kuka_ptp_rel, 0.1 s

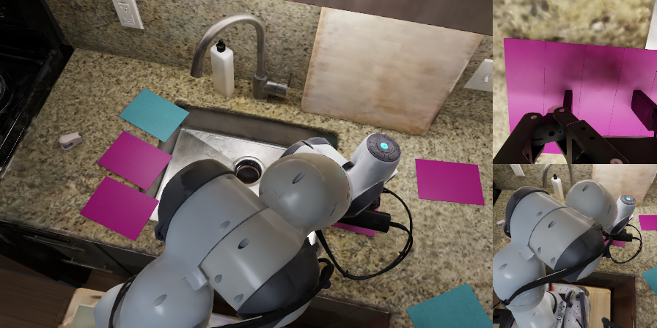R joints -50 21 7 -125 -1 146 -36, 412 -377 9, 0 1 -100, 9 100 1, 60. Camera -3 -165 1023, 46 5 -89, 12 -99 0

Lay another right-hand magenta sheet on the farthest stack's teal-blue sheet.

PTP_REL {A1 0.02, A2 0.13, A3 -0.02, A4 0.09, A5 0.01, A6 0.03, A7 -0.02}
GRIP(59.5)
